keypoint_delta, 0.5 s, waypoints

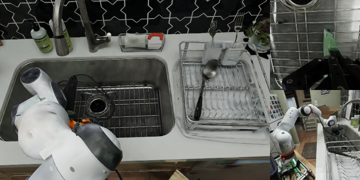R -358 907 461, 2 99 12, -3 12 -99, 5. Camera 778, -1 85 53, 100 2 0

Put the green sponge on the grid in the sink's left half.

R500502508499495541494505459
